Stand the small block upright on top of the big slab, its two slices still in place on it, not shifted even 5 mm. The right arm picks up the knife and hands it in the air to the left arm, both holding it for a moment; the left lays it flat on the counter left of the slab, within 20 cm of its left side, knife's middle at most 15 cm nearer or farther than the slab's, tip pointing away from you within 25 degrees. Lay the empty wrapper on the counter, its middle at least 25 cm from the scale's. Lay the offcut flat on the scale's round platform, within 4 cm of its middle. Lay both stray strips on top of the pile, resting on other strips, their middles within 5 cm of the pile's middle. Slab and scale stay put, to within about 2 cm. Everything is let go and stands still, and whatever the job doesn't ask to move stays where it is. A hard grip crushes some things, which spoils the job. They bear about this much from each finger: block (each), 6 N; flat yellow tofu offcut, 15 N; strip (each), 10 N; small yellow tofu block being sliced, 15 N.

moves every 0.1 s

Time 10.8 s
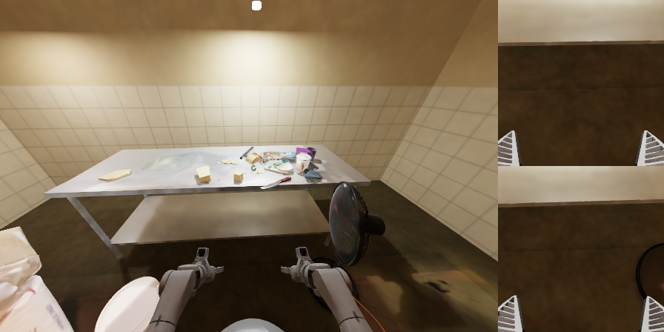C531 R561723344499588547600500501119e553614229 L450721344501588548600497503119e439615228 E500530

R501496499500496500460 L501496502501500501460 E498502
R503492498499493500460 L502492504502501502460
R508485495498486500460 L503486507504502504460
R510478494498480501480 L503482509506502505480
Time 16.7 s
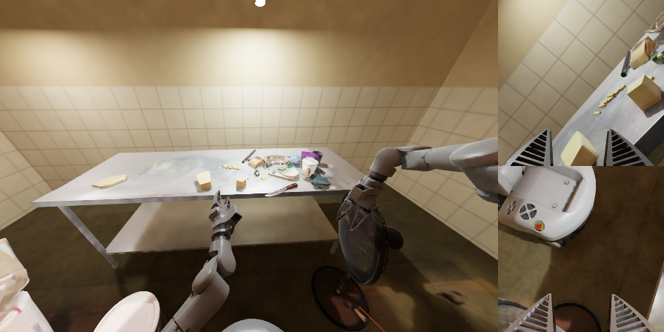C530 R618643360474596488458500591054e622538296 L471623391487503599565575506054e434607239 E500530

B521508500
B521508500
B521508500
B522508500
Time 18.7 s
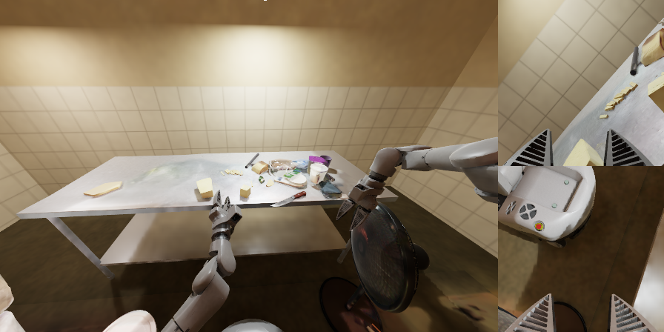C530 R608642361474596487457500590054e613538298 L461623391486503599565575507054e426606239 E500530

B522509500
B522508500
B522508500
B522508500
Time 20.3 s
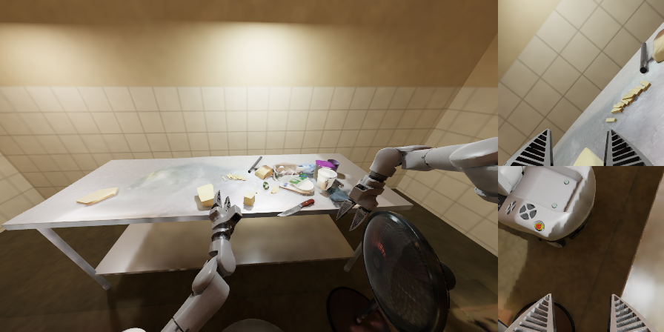C530 R613644363474596488458500591054e618540300 L467625394487503599565575506054e430608242 E500530

B521508500
B521508500
B522508500
B522508500
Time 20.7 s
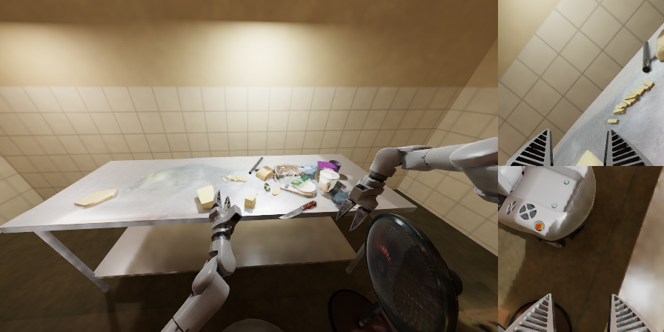C530 R615646360474596487457500590054e621541297 L469626390486503599565575507054e433610238 E500530

B522508500
B522508500
B521509500
B521509500
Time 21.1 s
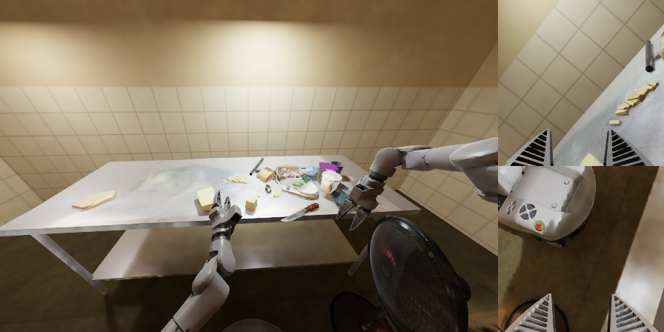C530 R610643365474596488457500590054e615539301 L463624395486503599565575507054e427607243 E500530

B521509500
B521508500
B522508500
B522508500
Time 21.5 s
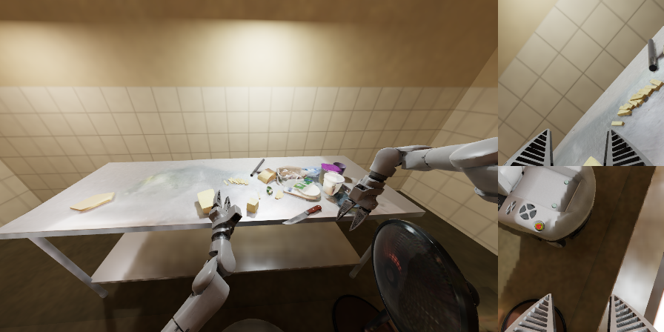C530 R611646361474596488458500591054e616542298 L465627392487503599565575506054e428610241 E500530

B522508500
B522508500
B522508500
B521508500
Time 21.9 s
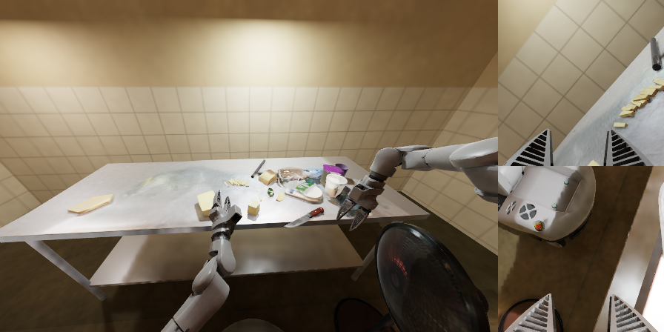C531 R613647359474596488458500591054e617543296 L466627391487503599565575506054e429611239 E500530

B521508500
B521508500
B521509500
B522509500
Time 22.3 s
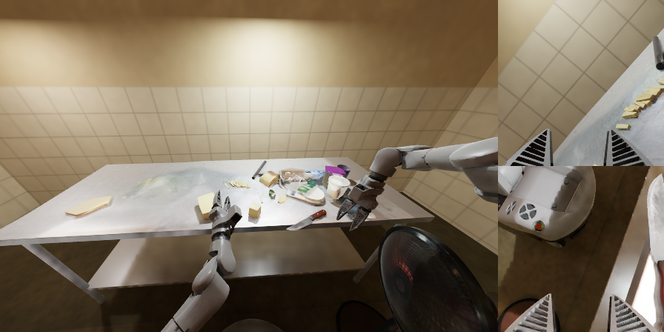C529 R612644361474596488458500591054e617539297 L466624392487503599565575506054e429608240 E500530

B522509500
B522508500
B522508500
B522508500
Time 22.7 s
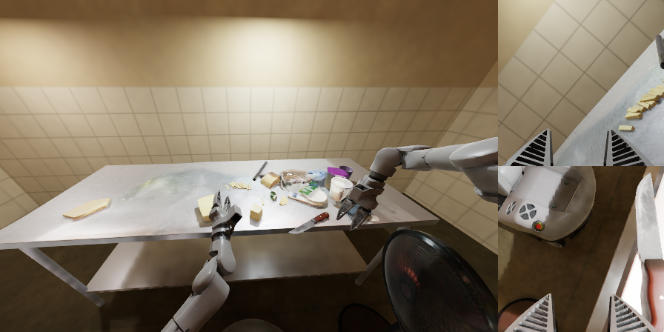C530 R610646362474596488458500591054e614541298 L463626394487503599565575506054e426610242 E500530

B521508500
B521508500
B521508500
B521508500
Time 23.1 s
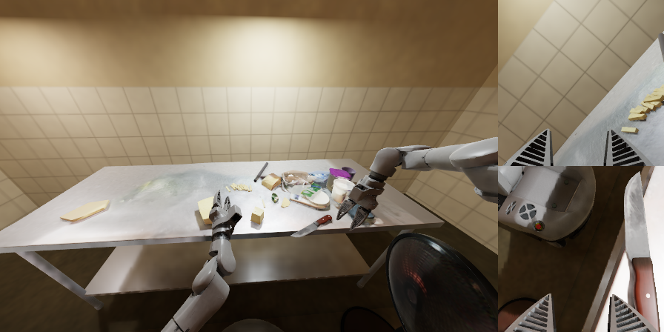C530 R610645361474596488458500591054e615541298 L464626392486503599565575506054e427610240 E500530

B522508500
B522508500
B522509500
B522509500
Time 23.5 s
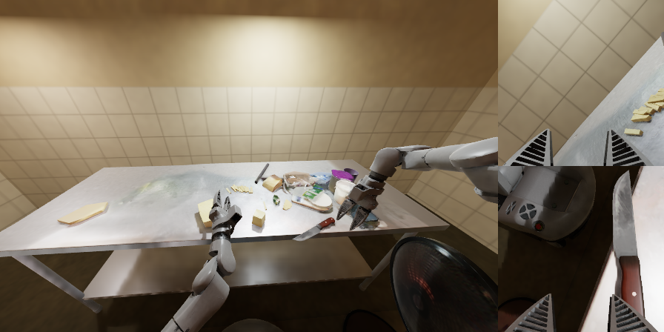C530 R613646362474596487457500590055e618542298 L466627392486503599565575507054e430611240 E500530

B522509500
B521508500
B521508500
B521508500
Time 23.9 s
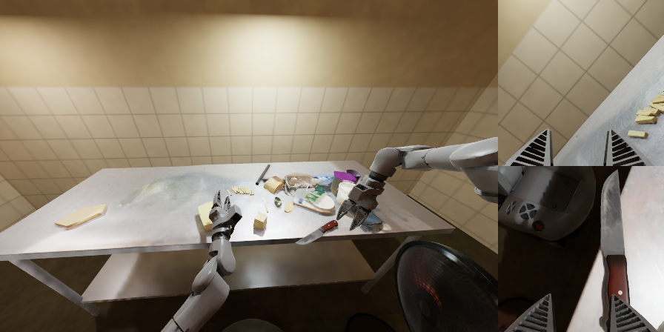C530 R613644362474596488458500591055e617540298 L466624393487503599565575506054e429608242 E500530

B521508500
B522508500
B522508500
B522508500
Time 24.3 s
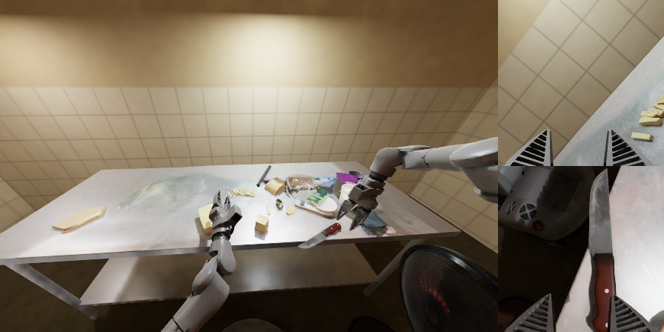C530 R614643364474596487457500590055e619538300 L467623393485503599565575507054e432607241 E500530

B522508500
B522508500
B521509500
B521509500
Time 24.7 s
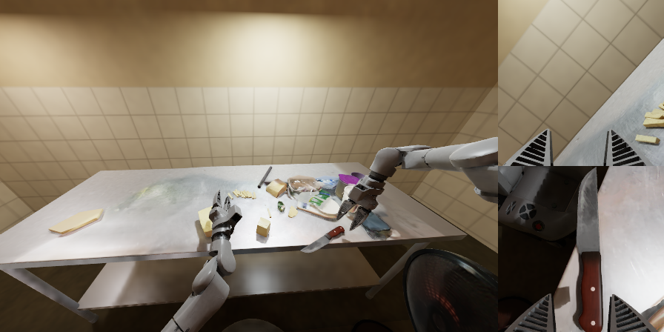C530 R613643362474596488458500591054e618539298 L467624393487503599565575506054e430607241 E500530

B517507500
B512505500
B507504500
B504503500
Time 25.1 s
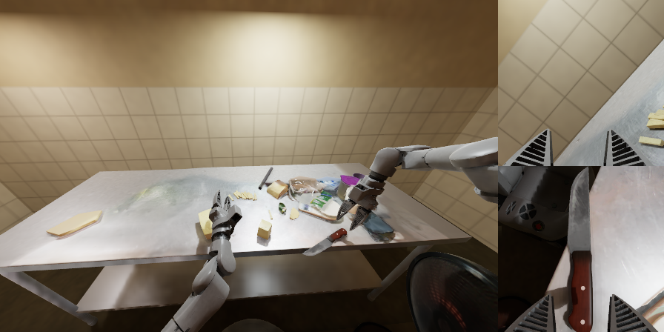C530 R612644360474596488458500591055e617540297 L465625391487503599565575506054e428609240 E500530

hold
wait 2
R493508497501500498500
R485515494502499497500
R477519492503499496500
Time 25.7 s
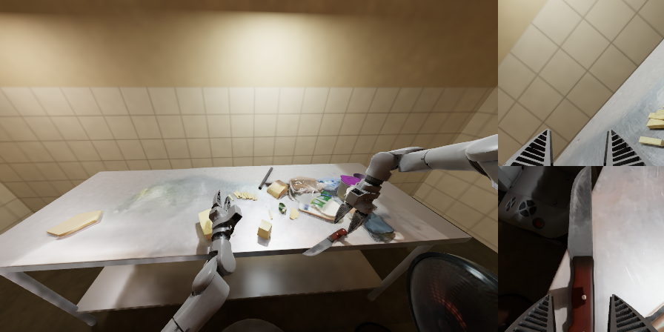C530 R608649358477597489457500590055e619535294 L465625391487503599565575506054e428609240 E500530

R474523492503499495500
R479522494502499496500
R487520496
R495520495
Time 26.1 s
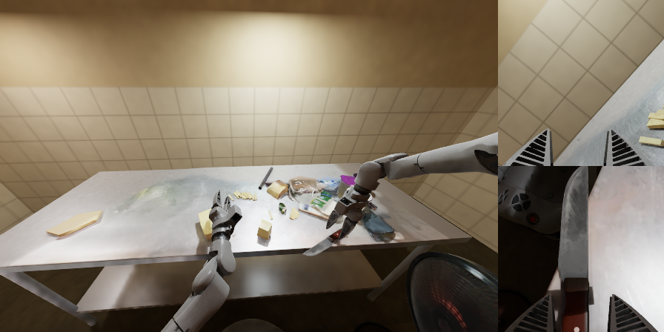C530 R601656357481598492456499590055e620531292 L465625391487503599565575506054e428609240 E500530

R497521494
R499516495
R501511497
R501505499
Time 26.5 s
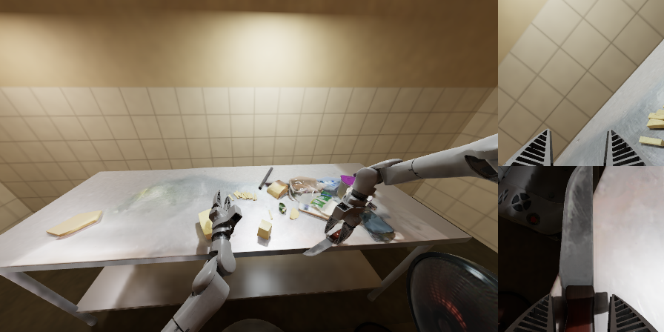C530 R600662355481598491456500590055e620533294 L465625391487503599565575506054e428609240 E500530

R501503500
hold
hold
hold
hold
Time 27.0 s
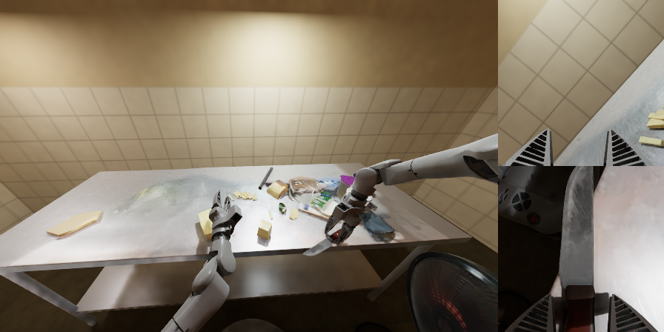C530 R600663355482598491456500590055e620533294 L465625391487503599565575506054e428609240 E500530

R501501500500500500462
R501500500500500500462
R500500499500500500479
R500500499500500500487
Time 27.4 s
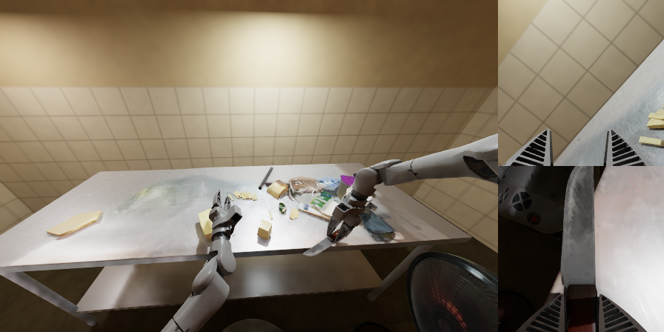C530 R600663355482598491456500590030e620533294 L465625391487503599565575506054e428609240 E500530

R500500500500500500487
R501500500500500500487
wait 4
R500488500
R500476500
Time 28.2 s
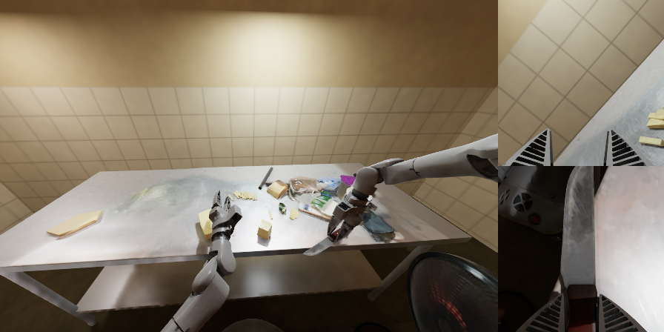C530 R600660354482598491456500590030e620533294 L465625391487504599565575506054e428609240 E500530

R495459505496501509490
R491448509493502517490
R477462524495509516490
R463483533496515511490
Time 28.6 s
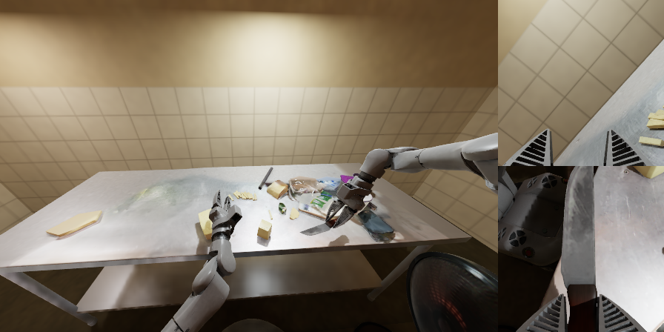C530 R592643362462592487464498593030e617536297 L465625391487504599565575506054e428609240 E500530

R452490540497518509490
R451491541497518508490
R450490542497519509490
R449490543497519509490
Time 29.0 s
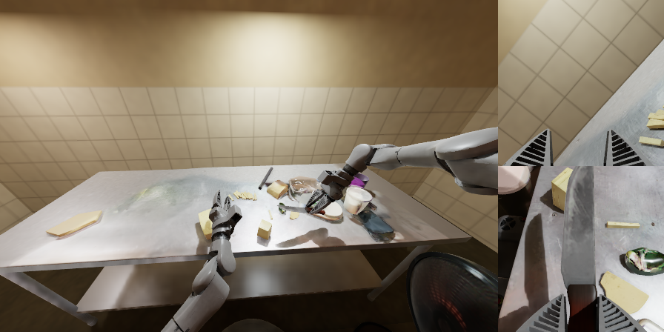C530 R572638378448586496490499600030e612539302 L465625391487504599565575506054e429609240 E500530

R450491543497518509490
R449490543498518509490
R450490542498518509490
R448489541497518509490
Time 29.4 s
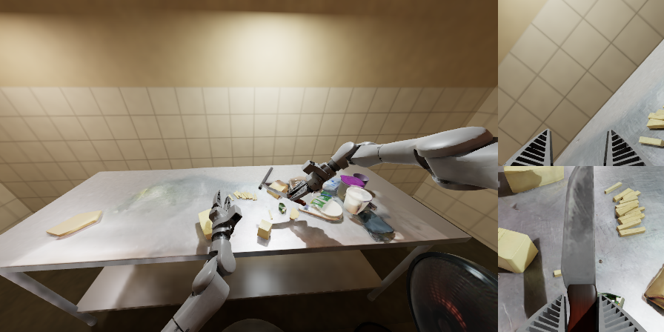C530 R552632396438578509516501599030e606540307 L465625391487504599565575506054e429609240 E500530

R448490542497518509490
R447490541497518510490e482512512
R447491539497519510490e484513510
R448495536496520511490
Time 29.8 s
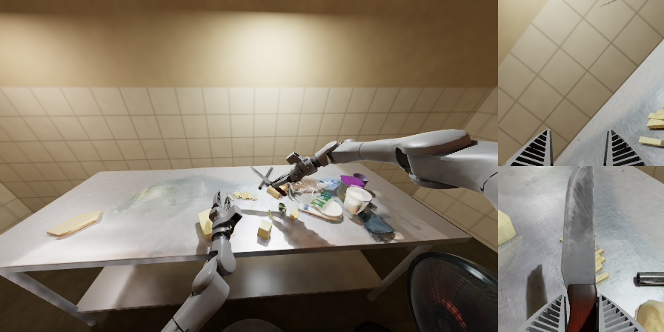C530 R531626414433569526542508590030e600543312 L465625391487504599565575506054e429609240 E500530

R447495534495522511490
R445493536496523512490
R443493532496524513490
R443494530495526514490
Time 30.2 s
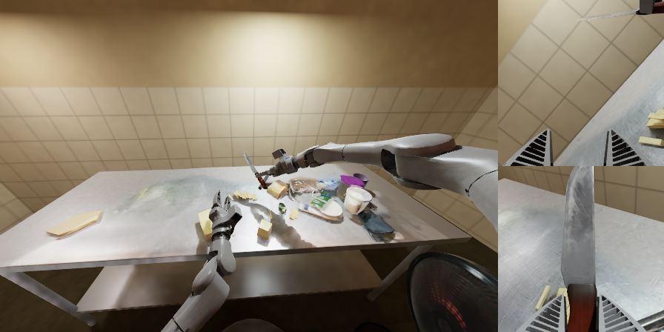C530 R510621431434559547569521570030e593547314 L466625391487504599565575506054e429609240 E500530

R441496524494523515490
R440497520493519515490e468529507
R437499510491518517490e468534504
R436507498487519520490
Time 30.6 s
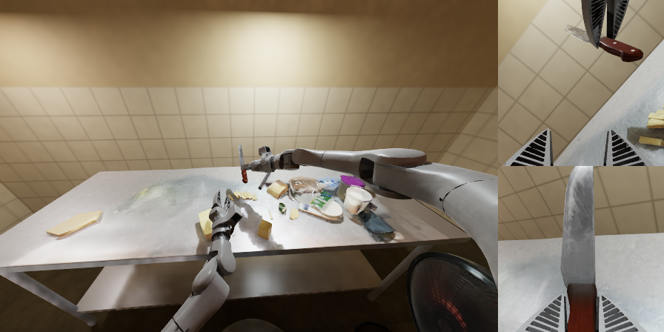C530 R487616440439550561579544543030e584557315 L466625391487504599565575506054e429609240 E500530

R444512475487519522490
R452510461488519523490
R466513458489517520490
R473511463490515517490
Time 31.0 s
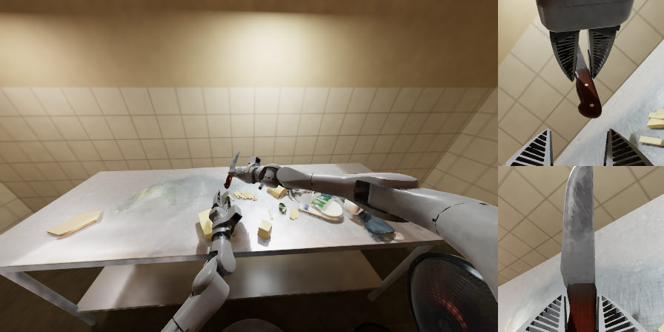C530 R472618429442543569572567518030e583568310 L466625391487504599565575506054e429609240 E500530

R482508474493510512490e495529484
R487506482495506508490e494522488
R493507490497502504490
R495503494
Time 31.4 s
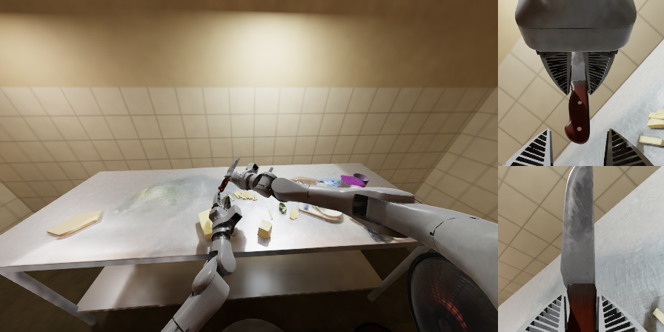C530 R468620422444542571565576505030e582576306 L466625391487504599565575506054e429609240 E500530

R497499499
R498499499
R498500499
R498500499
R498500499
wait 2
B507500501
B511499500
B516497500
B519496500
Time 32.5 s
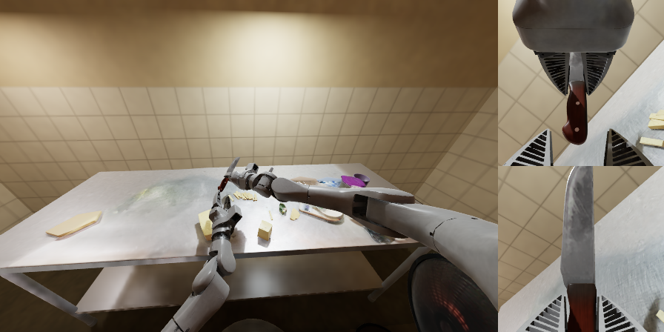C530 R467619424444542571564577505030e581576307 L465624393487504599565575506054e428608242 E500530

B521494500
B521493500
B521492500
B521492500
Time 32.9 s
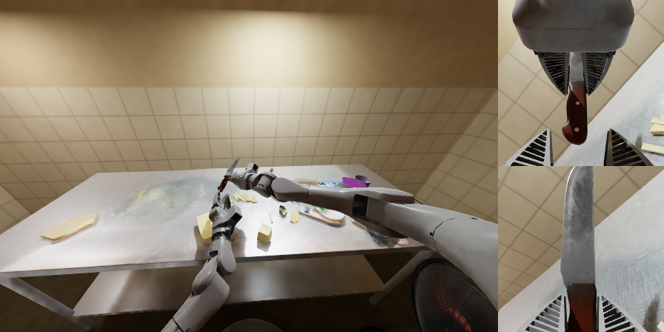C530 R465618426444542571564577505030e580575310 L464623396487504599565575506054e426607244 E500530

B521492500
B521492500
B521491500
B516493500
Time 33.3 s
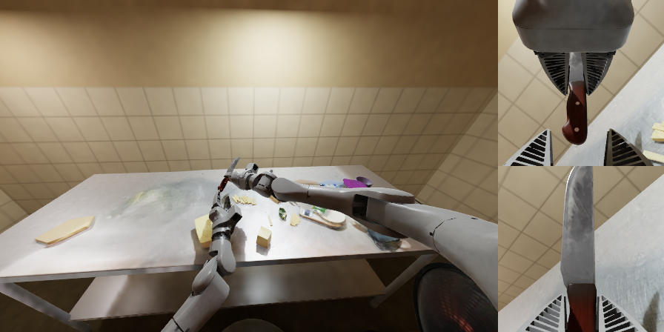C530 R464619420443542571564577506030e580576305 L463625390486504599565575507054e427609238 E500530

B512494500
B507496500
B504497500
hold
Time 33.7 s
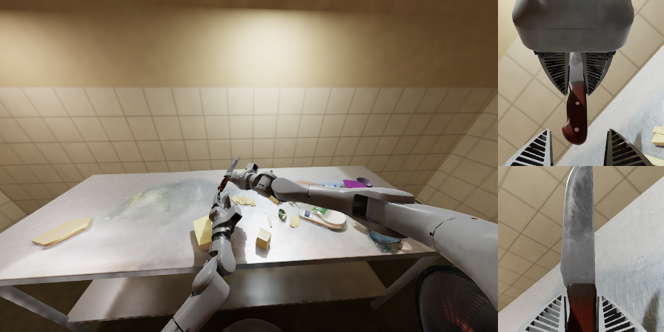C529 R466622422443542571564577506030e581579307 L464627392486504599565575506054e428611241 E500530

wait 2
L499500509501500501500
L498500517
L496497527502499500500
L495497532
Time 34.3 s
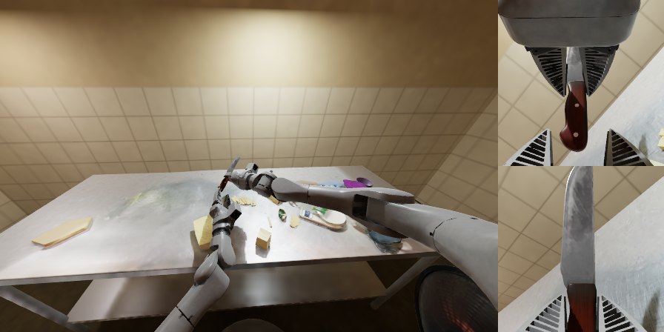C529 R466622422443542571564577506030e581579307 L463628397486503599564576507054e428611245 E500530

L496496531
L497497527
L498498522
L499499519
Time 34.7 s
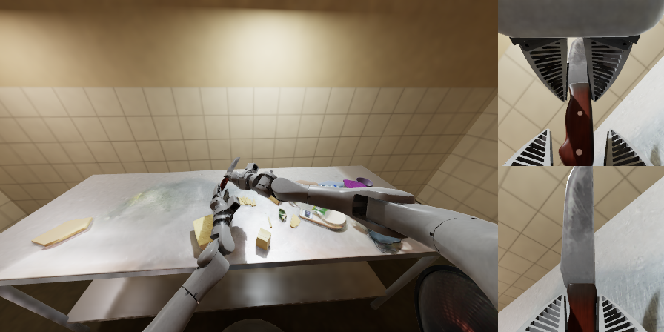C529 R466622422443542571564577506030e581579307 L461627408485502599564576508054e429610253 E500530

L500499511
L501499505
hold
hold
hold
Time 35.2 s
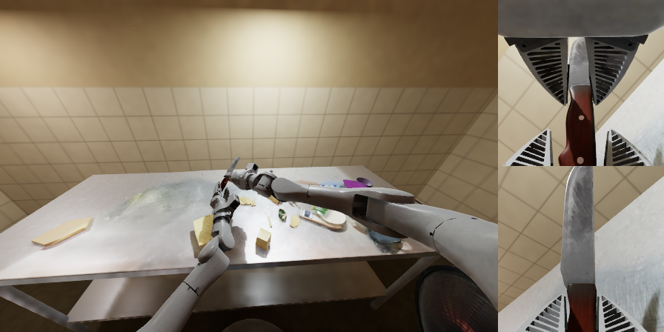C529 R466622422443542571564577506030e581579307 L461627410485501599564576508054e430610255 E500530

L501501500500500499464
L500500500500500499464
L500501500500500499481
L500501500500500500483
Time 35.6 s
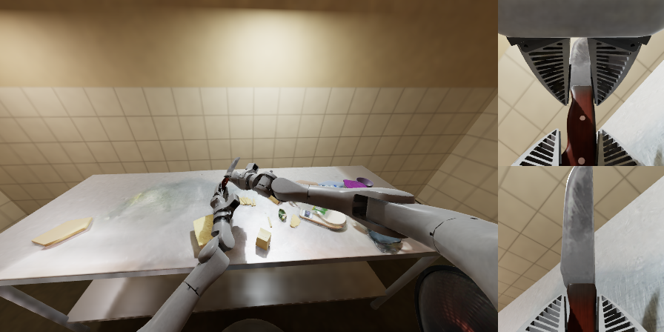C529 R466622422444542571564577505030e581579307 L461627411485501599565576509036e430610255 E500530

L500501500500500500483
L500501500500500500483
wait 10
R500500500500500500526
R500500500500500500526
R501501500500501500520
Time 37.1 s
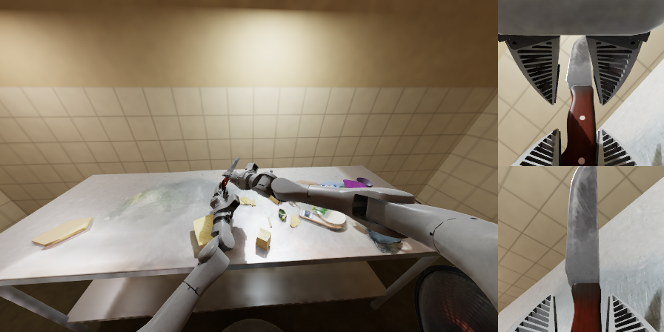C529 R465621422443542571564577506051e581579307 L461627410485501599565576509036e430610255 E500530

R502502501
R502502501
R502502501
R502501501
R507497493
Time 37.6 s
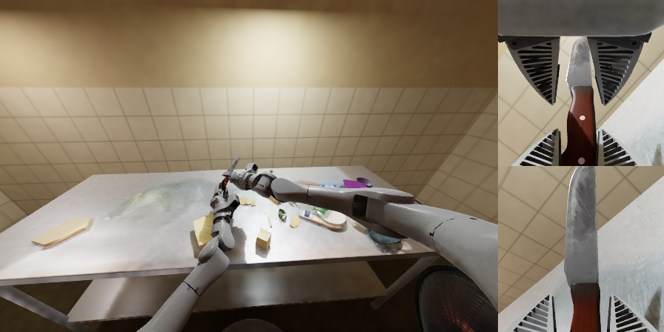C529 R466621422444542571564577505054e582579306 L461627410485501599565576509036e430610255 E500530

R512492486
R521494479500500495500
R528497477501501490500
R529505481502502480500 L493501494498500497490
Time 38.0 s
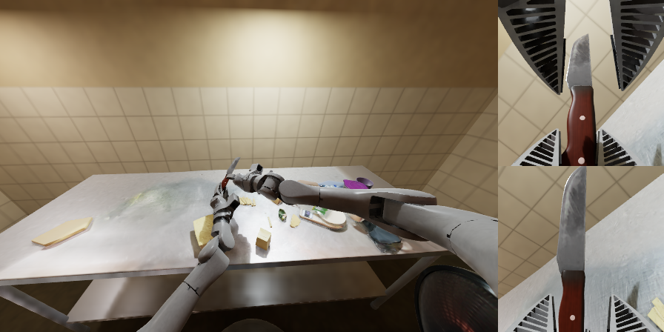C529 R475621414450548572572569505054e589577305 L461627410486502599566575508036e429610254 E500530

R527511486502503473500 L486503488497500495490
R523511489502503471500e489488514 L472508476494499491490
R520511490502502471500e482490516 L464512467492499488490
R521519489501501472500 L457512459491499486490
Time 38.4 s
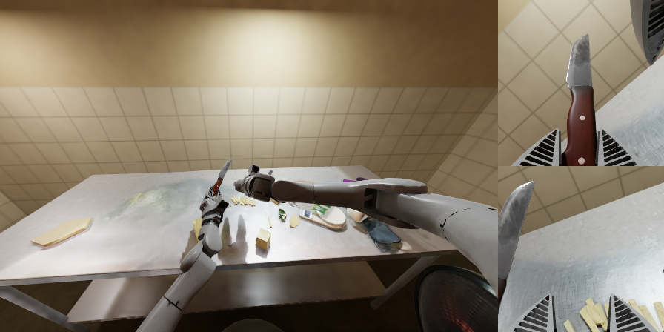C529 R486630409476561575594534502054e586571309 L449628401485511598576565504036e424609242 E500530

R523522492501500473500 L455514454490499485490
R530526499500497480500 L454515452490499484490
R539517512502495485500e508466511 L456517452489499483490
R538529507499494489500e512483502 L458519452488499482490
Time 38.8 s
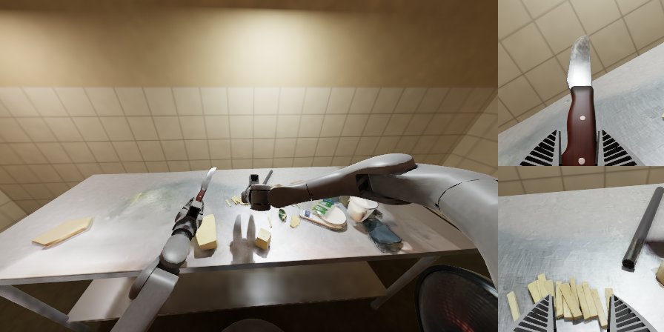C529 R499644407489566574599508508054e585560315 L431632383488527596590544499036e417604221 E500530

R531528505498495491500 L459520451487499481490
R522519504498497494500 L461524450485498483490
R515514502499498496500 L463526450484498485490
R508506502 L467531451482498485490
